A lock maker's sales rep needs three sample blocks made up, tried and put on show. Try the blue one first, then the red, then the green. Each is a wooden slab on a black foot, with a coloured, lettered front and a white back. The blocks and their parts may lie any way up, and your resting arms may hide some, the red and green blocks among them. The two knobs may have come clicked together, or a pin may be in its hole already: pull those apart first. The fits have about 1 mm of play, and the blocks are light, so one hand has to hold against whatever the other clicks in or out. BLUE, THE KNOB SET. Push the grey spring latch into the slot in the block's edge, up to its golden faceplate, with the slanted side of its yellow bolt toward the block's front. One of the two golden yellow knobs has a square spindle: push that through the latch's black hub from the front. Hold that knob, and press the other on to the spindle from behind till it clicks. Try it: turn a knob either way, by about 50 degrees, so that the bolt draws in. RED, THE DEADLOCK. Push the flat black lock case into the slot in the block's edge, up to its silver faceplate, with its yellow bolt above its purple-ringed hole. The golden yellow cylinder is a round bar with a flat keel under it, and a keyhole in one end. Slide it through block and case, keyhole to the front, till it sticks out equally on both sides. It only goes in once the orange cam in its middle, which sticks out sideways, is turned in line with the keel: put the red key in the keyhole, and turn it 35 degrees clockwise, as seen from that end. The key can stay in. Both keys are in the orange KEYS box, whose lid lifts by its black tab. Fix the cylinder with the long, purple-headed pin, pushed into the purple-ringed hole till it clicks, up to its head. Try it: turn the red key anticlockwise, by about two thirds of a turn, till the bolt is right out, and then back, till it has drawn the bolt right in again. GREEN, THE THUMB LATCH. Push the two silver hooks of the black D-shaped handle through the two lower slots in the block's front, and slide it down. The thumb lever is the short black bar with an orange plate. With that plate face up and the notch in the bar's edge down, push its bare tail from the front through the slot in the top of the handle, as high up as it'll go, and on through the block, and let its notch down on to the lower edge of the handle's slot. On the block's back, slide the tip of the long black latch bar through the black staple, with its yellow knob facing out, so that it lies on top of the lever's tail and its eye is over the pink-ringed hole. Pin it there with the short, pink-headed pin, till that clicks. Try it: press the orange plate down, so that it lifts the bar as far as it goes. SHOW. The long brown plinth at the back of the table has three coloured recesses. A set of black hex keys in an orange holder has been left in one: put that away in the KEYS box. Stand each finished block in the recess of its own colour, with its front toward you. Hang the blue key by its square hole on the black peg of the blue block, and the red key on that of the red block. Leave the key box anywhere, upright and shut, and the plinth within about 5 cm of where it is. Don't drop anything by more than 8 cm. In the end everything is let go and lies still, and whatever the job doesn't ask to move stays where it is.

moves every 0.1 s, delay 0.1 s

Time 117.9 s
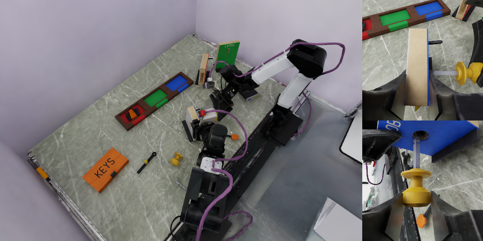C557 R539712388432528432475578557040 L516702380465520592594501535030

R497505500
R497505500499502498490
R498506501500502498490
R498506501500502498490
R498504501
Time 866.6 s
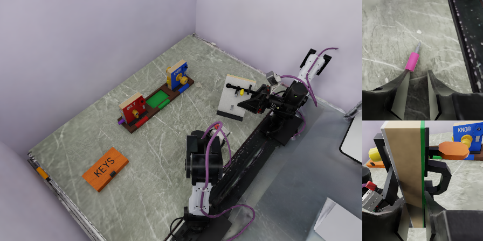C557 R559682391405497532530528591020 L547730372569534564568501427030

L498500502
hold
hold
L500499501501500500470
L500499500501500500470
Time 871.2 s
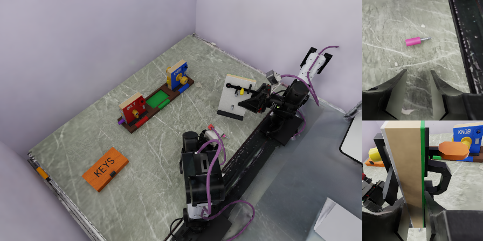C557 R559678390405498531530525592020 L540724367568534565569500428038

R501455501504501497490
R501466504503502497490
R502467507500502500490 L505501506497500501520
R501468508497502502490 L509501511495501502520
R501475508497502502490 L509501512495501502514
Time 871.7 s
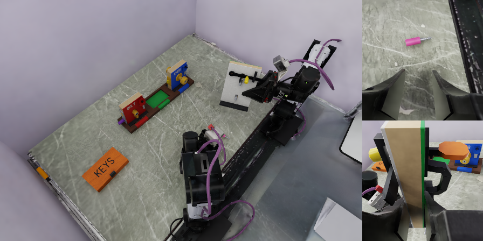C557 R558661389405499530529524593020 L541724366568535565569500428050

R501481506497501502490 L510501520494501504500
R500488505 L509505521493501505500
R500492504499501501490 L510508522491501506500
R500492504 L508510519491501506500
R500492502 L505511514492500506500
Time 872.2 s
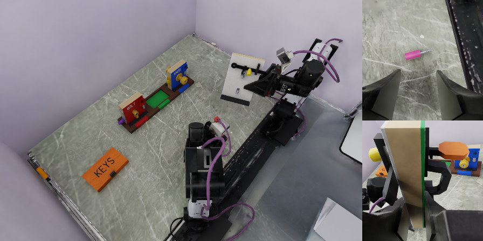C557 R559655390405498532530527591020 L546723373569540560566499425058

R500492502 L503511512494500506500
R500493502 L502511511496500506500
R500494502 L501510512497500506500
R500495502 L501510513498500506500
R500495502 L501508514499501506500
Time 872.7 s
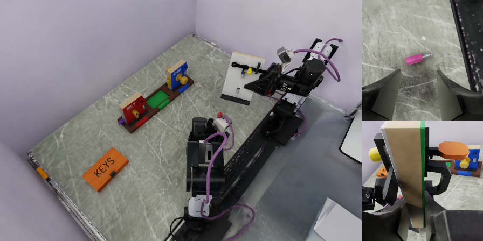C557 R559654390405497532530528591020 L547725376568546557566497425058

R500496502 L501507512500501505500
L500505510500500504500
L500504507500500503500
L500503507500500503500
L500503507
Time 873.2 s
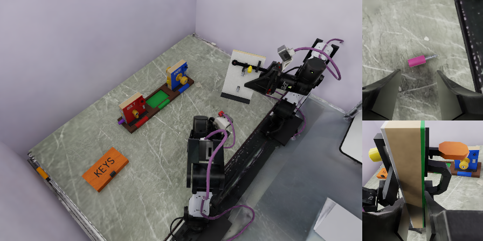C557 R559653391405497532530529591020 L548726377567548557565499424058

L500503507
L500503506
L500502503
hold
hold
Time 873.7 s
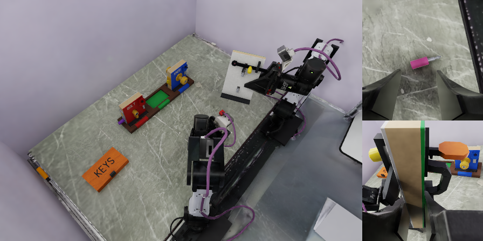C557 R559653391405497532530528591020 L548727379566550557565500424058

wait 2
L501501502
L502502502
L505506504
L507507506
L508506509
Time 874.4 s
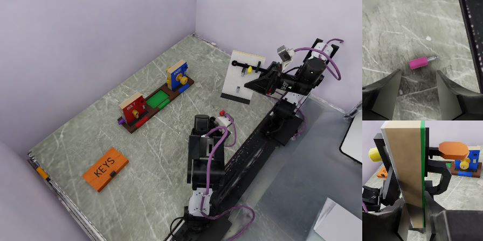C557 R559653391405497532530528591020 L548729379566551556565500424058

L509503511
L508499512503500499500
L508499510501501499500
L508499509
L507499509500501499500
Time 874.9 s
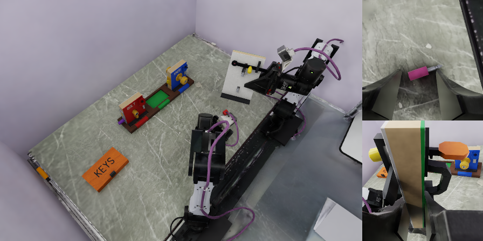C557 R559653391405497532530528591020 L552731382567550555563502422058

L507500508
L506501507499502499500
L505501507
L505501507498502499500
L503501508499503499500
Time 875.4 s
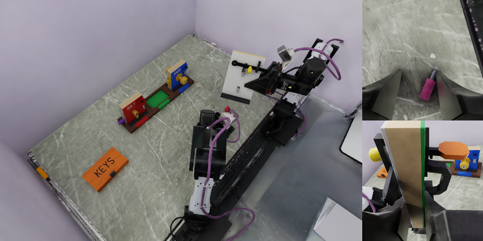C557 R559653391405497532530528591020 L554730386568550554562502421058

L502501508499503499500
L500501505499503499500
L499499502499503498500
L495498496498504498500
L492497491499504498500
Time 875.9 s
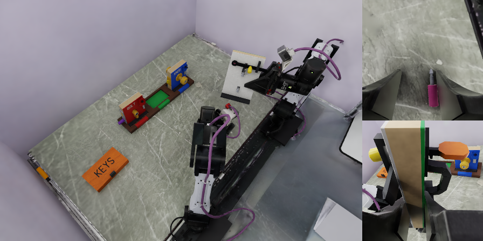C557 R559653391405497532530528591020 L554731390568551553560503420058

L488495484499504498500
L487493480499503498500
L489493478499503498500
L492492477499503498500
L494492478500504497500
